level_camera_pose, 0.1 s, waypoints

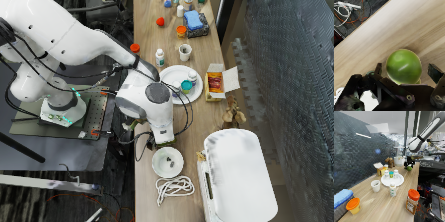R -27 896 328, 0 100 -2, 54 2 84, 83. Camera 931, 0 89 45, 100 0 0
R493724332500600498554502584083

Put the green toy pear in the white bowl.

R493725332500600500555500584083
